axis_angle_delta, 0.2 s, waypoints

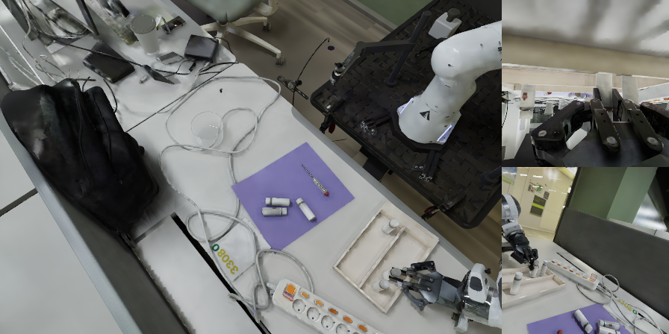R 450 244 50, 29 -80 -53, 94 34 1, 22. Camera 835 95 983, -29 -35 -89, -75 66 -1

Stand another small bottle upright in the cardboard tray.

position: 0.0 0.0 -0.4; rotation: 0.17 -0.82 0.55 0.8; gripper: 3.6
